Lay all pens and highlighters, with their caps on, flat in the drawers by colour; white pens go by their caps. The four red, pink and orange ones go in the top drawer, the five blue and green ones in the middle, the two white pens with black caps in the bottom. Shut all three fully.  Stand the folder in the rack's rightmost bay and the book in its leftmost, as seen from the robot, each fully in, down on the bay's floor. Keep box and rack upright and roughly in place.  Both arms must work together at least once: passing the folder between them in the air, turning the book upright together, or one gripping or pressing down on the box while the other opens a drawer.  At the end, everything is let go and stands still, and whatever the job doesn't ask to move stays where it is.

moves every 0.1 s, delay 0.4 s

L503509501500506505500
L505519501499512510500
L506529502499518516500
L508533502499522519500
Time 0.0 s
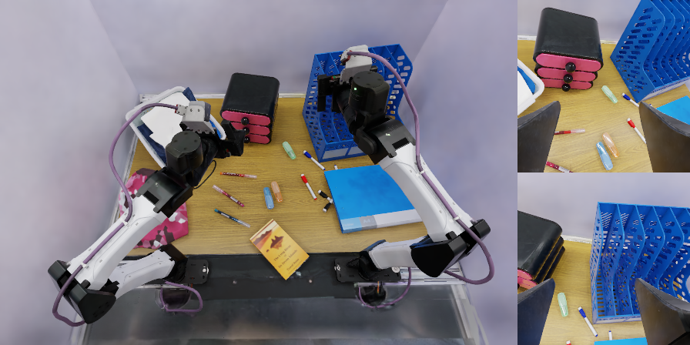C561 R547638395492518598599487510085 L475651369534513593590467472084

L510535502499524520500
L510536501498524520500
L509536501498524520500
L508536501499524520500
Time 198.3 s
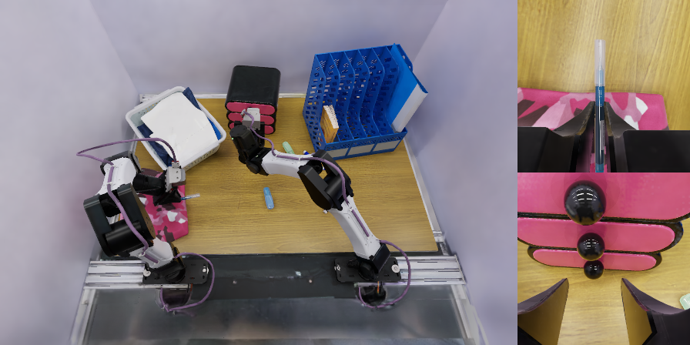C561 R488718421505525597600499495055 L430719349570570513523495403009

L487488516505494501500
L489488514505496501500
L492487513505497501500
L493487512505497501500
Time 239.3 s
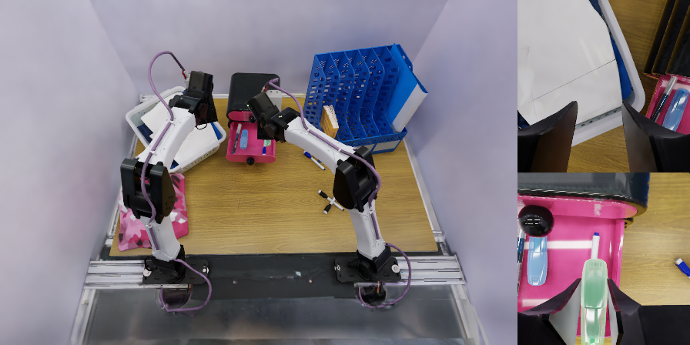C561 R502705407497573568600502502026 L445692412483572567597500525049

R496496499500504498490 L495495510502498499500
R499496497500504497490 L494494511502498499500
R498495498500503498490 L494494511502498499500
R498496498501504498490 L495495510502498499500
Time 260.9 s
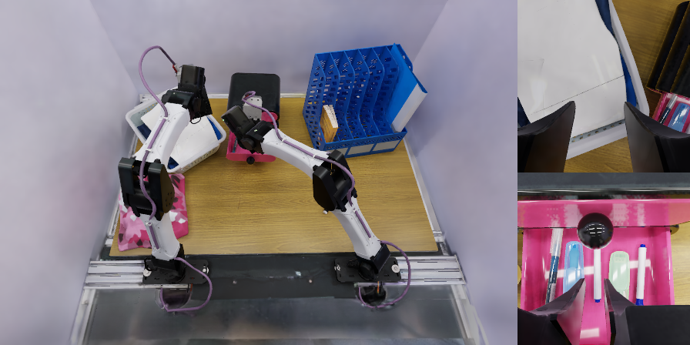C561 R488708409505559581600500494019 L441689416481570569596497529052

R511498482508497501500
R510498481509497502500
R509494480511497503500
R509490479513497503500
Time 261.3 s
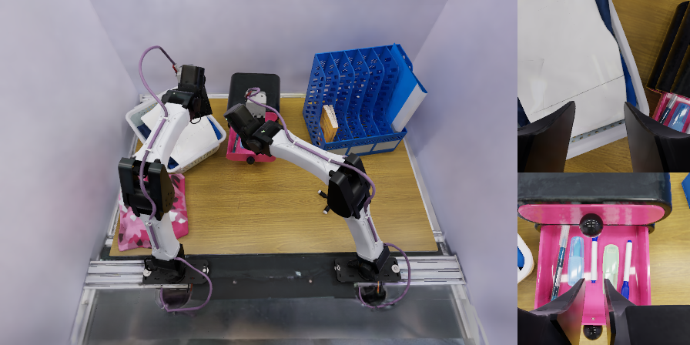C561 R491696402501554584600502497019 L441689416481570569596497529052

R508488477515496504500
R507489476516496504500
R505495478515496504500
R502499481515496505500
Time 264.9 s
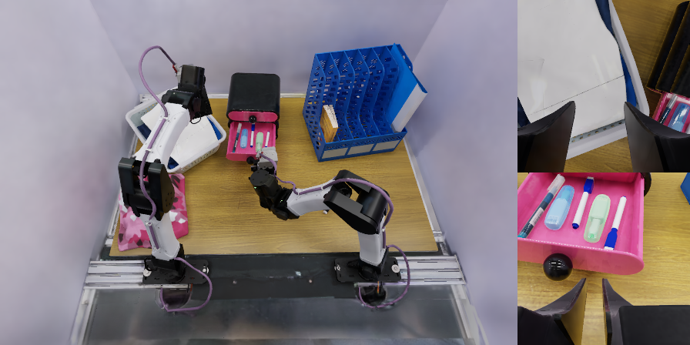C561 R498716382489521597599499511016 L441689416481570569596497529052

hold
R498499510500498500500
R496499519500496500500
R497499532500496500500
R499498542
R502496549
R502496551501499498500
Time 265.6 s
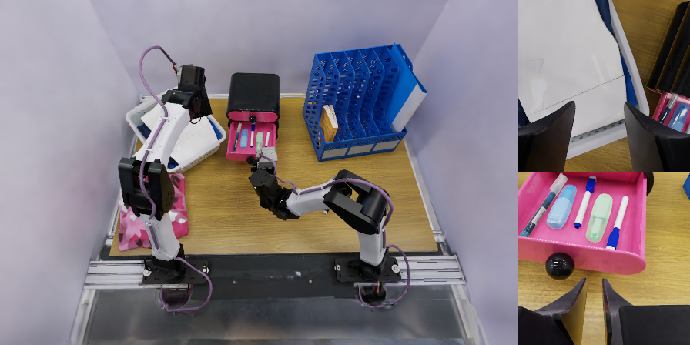C561 R496717382486522597599500514016 L441689416481570569596497529052

R502496542
R503496542
R504498543
R504498539
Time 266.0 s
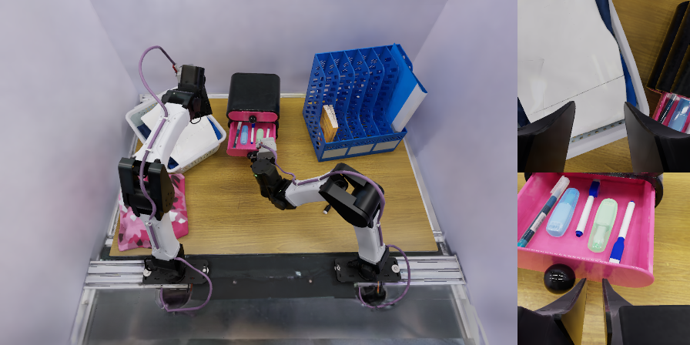C561 R496718395485522596599501515016 L441689416481570569596497529052

R507499542499501497500
R509499543499501497500
R508499539
R510499534499501498500
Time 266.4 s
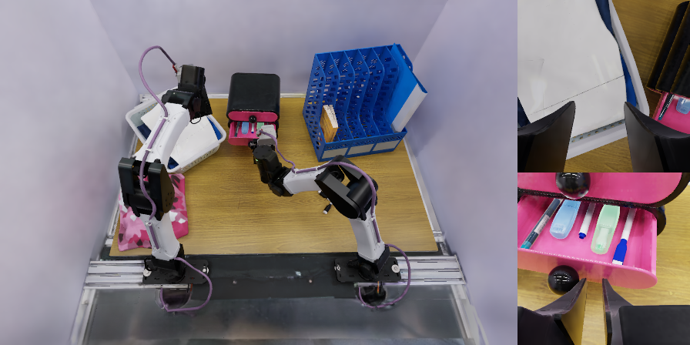C561 R496717405485521597599501515016 L441689416481570569596497529052

R510499528500502498500
R508498525
R507498519
R508498514500501497500
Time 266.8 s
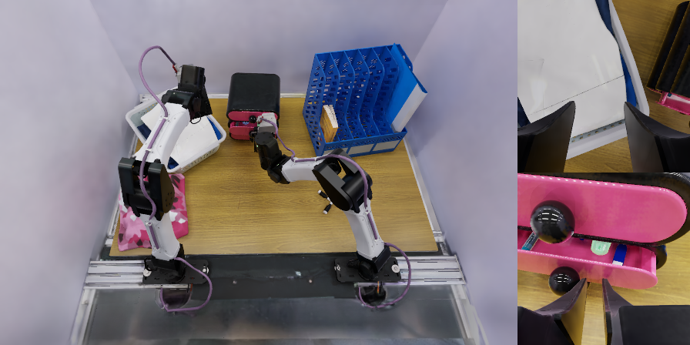C561 R497717417486521597599502514016 L441689416481570569596497529052

R510497496500504499500
R513496482501506500500
R522500471499509501500
R530496465498512502500
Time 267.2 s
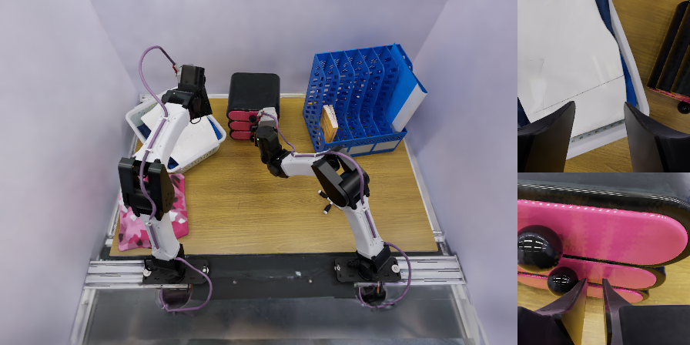C561 R497717422486521597599502513016 L441689416481570569596497529052

R529480468500514505500
R533472472501516507500
R539477473500518506500
R544488471497518504500
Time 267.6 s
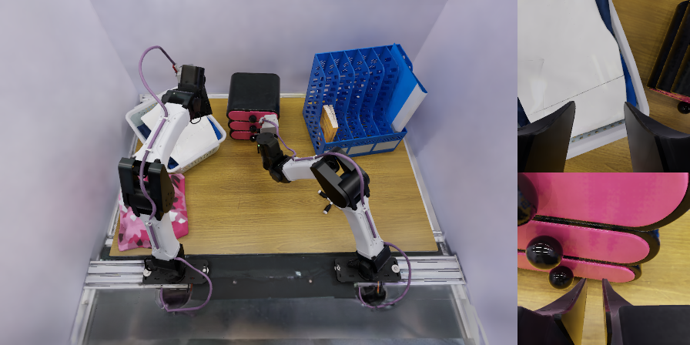C561 R501725416490527596599498511016 L441689416481570569596497529052

R538494477497516502500
R538496475496515501506
R539495473496515501506
R544496468495516501500
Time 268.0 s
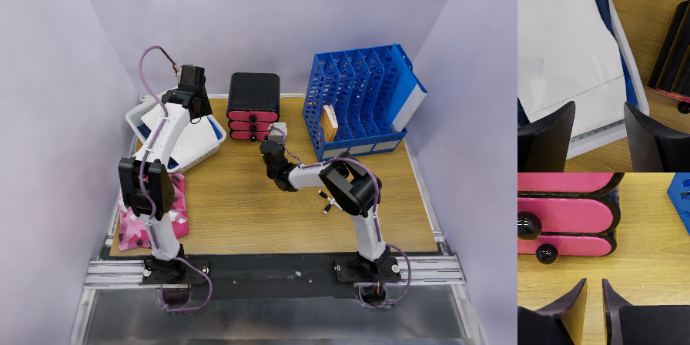C561 R509722406500528596600502499016 L441689416481570569596497529052

R536493475497514501500
R537493474497515501500
R539496472496515500500
R543499467495515499500
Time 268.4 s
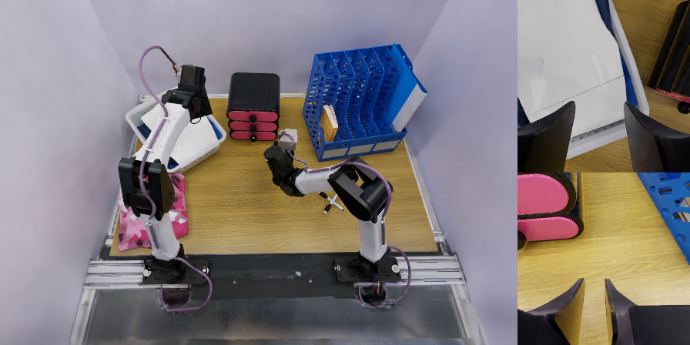C561 R518723399511533594599503488021 L441689416481570569596497529052

R546498466495516499506
R547498465495517500506
R541498470496515499500
R543499468495515498500
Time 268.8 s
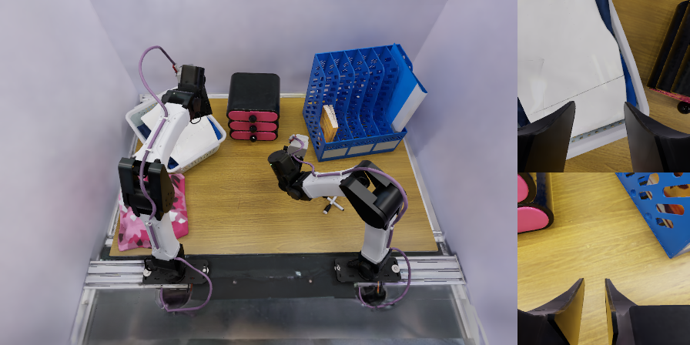C561 R527723391520537591597505477021 L441689416481570569596497529052

R546500467495516498500
R541500471496514497500
R543499469496515497505
R546499468495516497505
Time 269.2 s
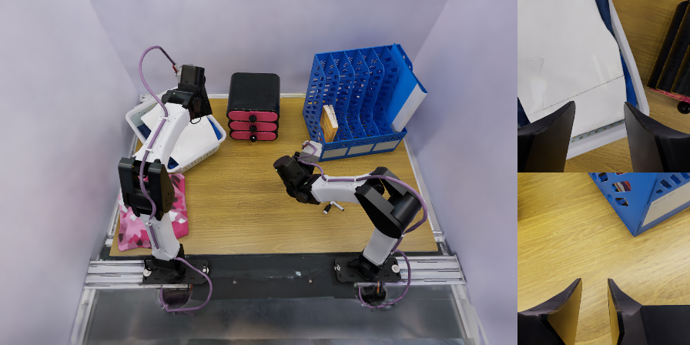C561 R537724382529543585593507464027 L441689416481570569596497529052

R542498471496514496500
R545497470496514496500
R545497471496514495500
R545498471496513495500
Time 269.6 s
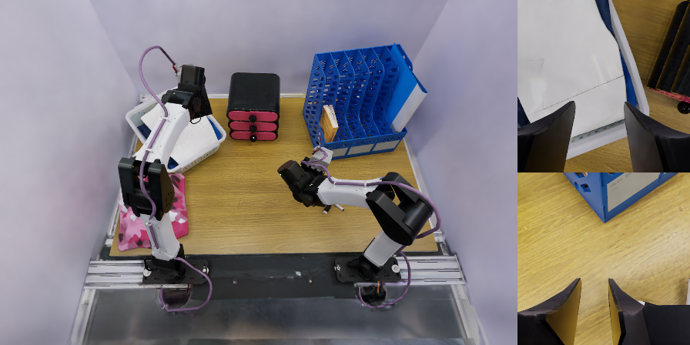C561 R543725376536548580589507456030 L441689416481570569596497529052

R543497474496512495506
R540497477497511495506
R536496481497510495500
R531497483498508495500
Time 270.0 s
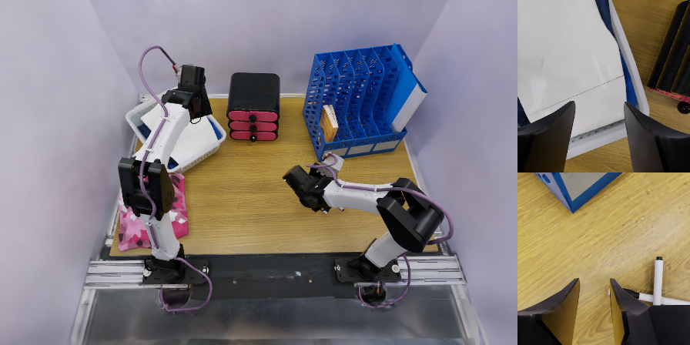C561 R551725368542552574585506447031 L441689416481570569596497529052

R526497487498506495500
R524497487498505495500
R523496488498505495500
R524496488498506495500
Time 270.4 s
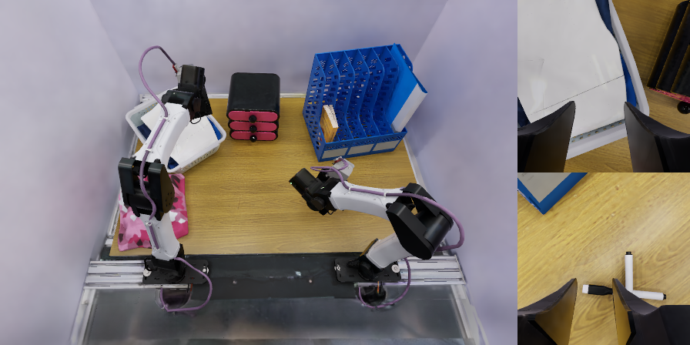C561 R558725364548554569580506440037 L441689416481570569596497529052

R524497487498506495500
R525498487497506495500
R523498488497505495500
R520497490498504495500
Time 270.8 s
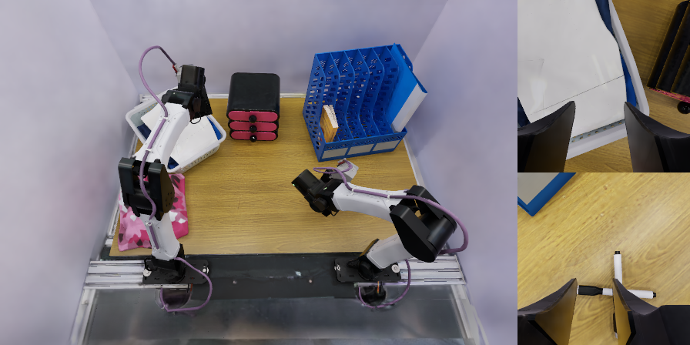C561 R560725362550554568578505438037 L441689416481570569596497529052

R517497491498503495500
R516497491498502495500
R515497492498502495500
R515497492498502495500
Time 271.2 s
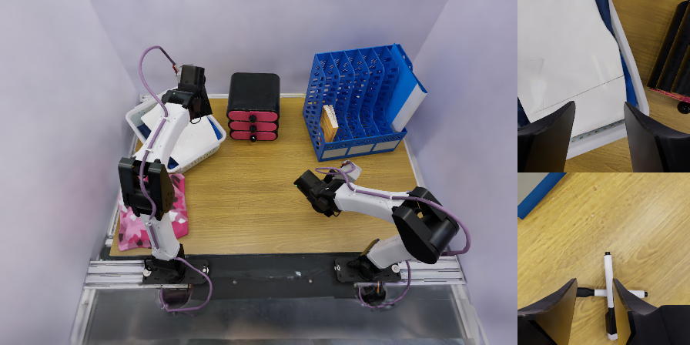C561 R562725360552555566576505436037 L441689416481570569596497529052

R513497494498502495500
R511498496499502496500
R507498498500501497500
R504498500
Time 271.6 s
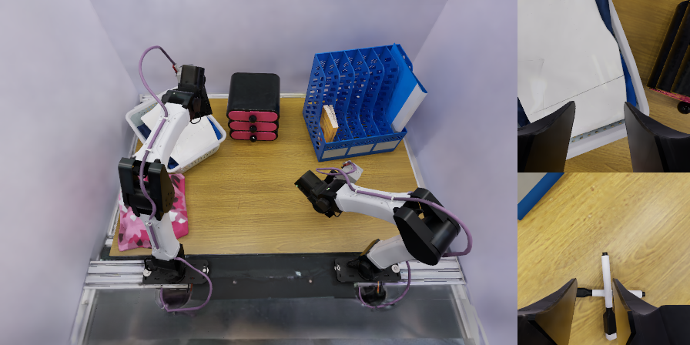C561 R563725360552555565576505435037 L441689416481570569596497529052

R502497501
R500498502
R500498501
hold
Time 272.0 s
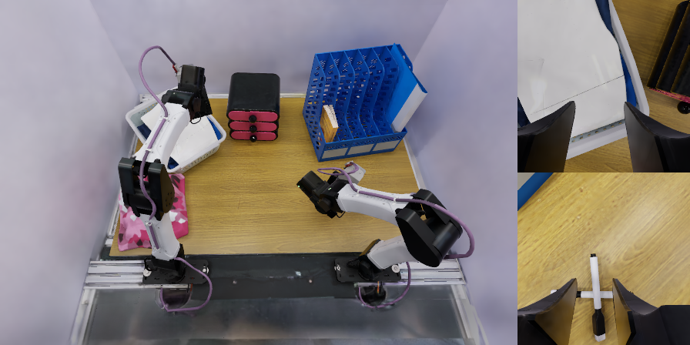C561 R566725358554555563575501434037 L441689416481570569596497529052

hold
hold
hold
R496505508501495501500 L509495497507501500500
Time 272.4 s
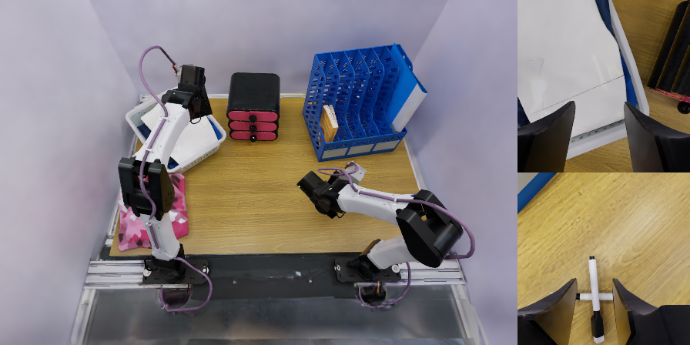C561 R567724358555554564575501434037 L441689416481570569596497529052

R493509515502491501500 L517490494513502501500
R496514517502489502500 L526487485517504501500
R496514518503490503500 L535475482522505501500
R495513515503492504500 L540468487525505500500
R491512513502493504500 L541469491525505500500
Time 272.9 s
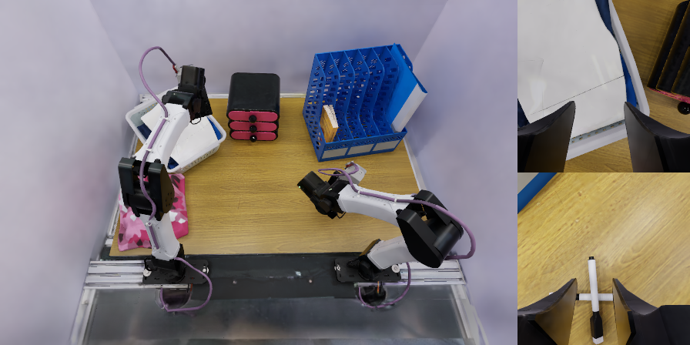C561 R567726358555553565576500435037 L441692415481570569596498529052

R490511510501494505500 L540475496523504500500
R491512508500496504500 L541483498520504500500
R493515505499497503500 L542486499518504500500
R493517504498497503500 L542486500518504499500
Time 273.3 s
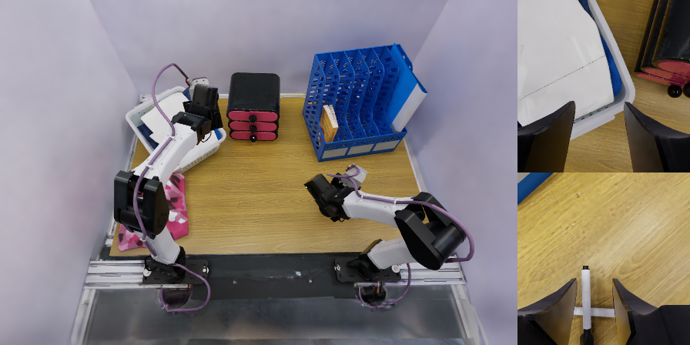C561 R570730360553551568579500439037 L452690407486560579598496521052

R494518502497497502500 L540492502518505499500
R495517502497497502500 L538501503517505499500
R494514502497497502500 L526501505513503499500
R495513501497497502500 L522511509511503500500
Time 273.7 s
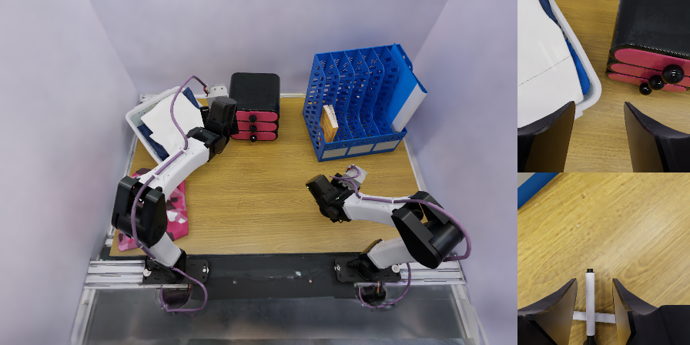C561 R570732362551550570580503440037 L466689405492548587599494513052

R495512500497497502500 L520521511510503500500
R495511500497497502469 L519536511509503501500
R494510501497497502469 L520544511508503501500
R493508502497497502479 L515527509508502500500
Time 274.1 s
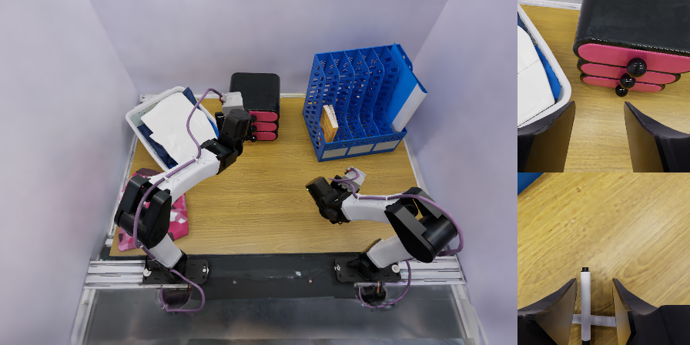C561 R571735361552551569580501440037 L477690404498537593600492505052

R493508502497497502500 L514522511509502499500
R494508502497497502500 L514520511510502499500
R494508502497497502500 L512516509509502499500
R494507501497498502500 L512529507507502501500
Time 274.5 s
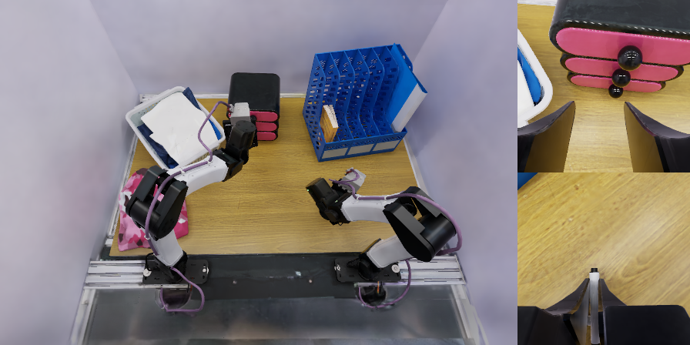C561 R571736361552551569580501440009 L482703406501533594600493502052

R494507500497498502500 L512531506506502501500
R495506499497498502500 L512523507507502500500
R495504499497498502500 L511530505505502501505
R496502499 L510530504505502501505
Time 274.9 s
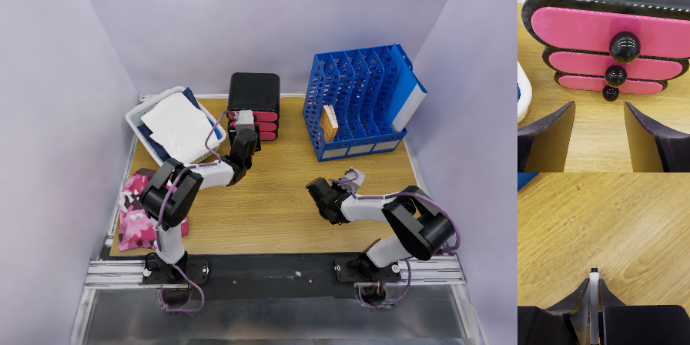C561 R571736361551550569580501440009 L484711409502528596600493500052

R498501499 L509520504505502500500
R501492497498500499500 L507523501503502502500
R503486495497501498500 L506520500502502502500
R504482493496501497500 L507520500501502502500
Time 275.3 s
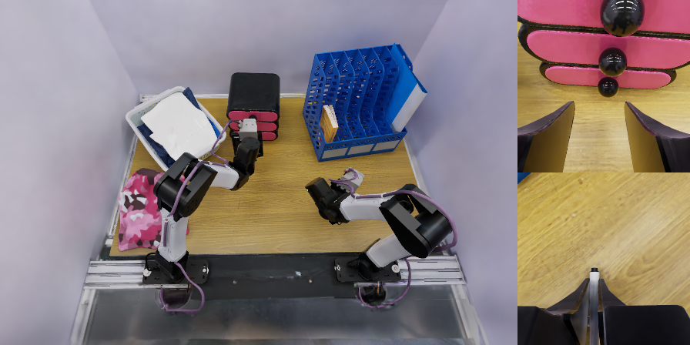C561 R570737361550552569581501441009 L487721410504526596600494498055

R503477495499502497500 L506517498
R502475500503502499500 L505509498
R501475502505503499500 L506500500
R500477503506502500500 L505498500
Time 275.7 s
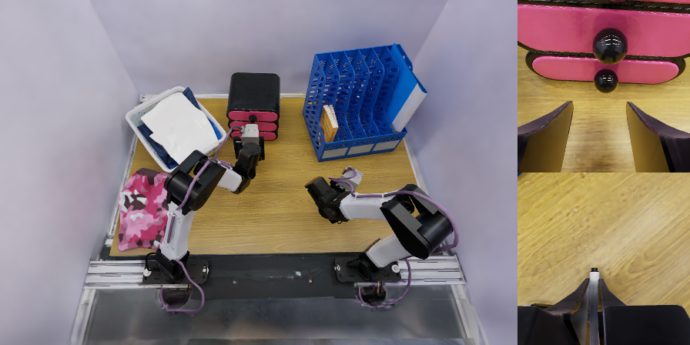C561 R569737360549556567582498442009 L488728411504525597600495497057

R500480504507502500500 L505499500
R499480504507502500500 L505499500
R498479504508502500500 L505500500
R497477504508502500500 L503501500
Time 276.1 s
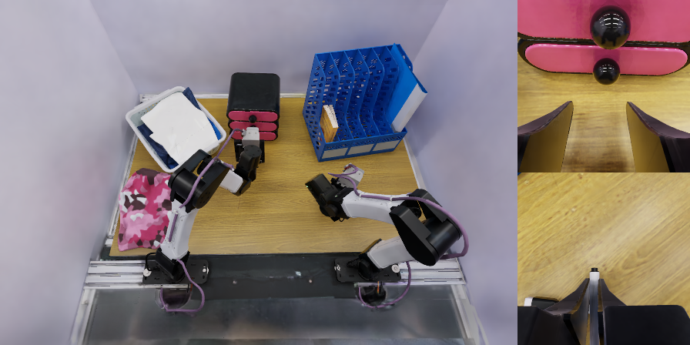C561 R569734359549558565582496442009 L488732411504526596600497496057

R497477505508502500500 L501502500
R500479505508502500500
R502482505507503499500
R503484504507503499500
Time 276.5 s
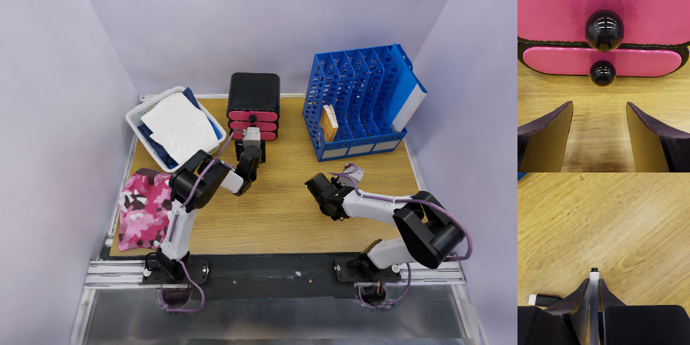C561 R568732359548558565582497443009 L489731411505525597600497495057

R502485504507502499500
R502485505507502499500
R502485505507502499500
R503488504506502498500
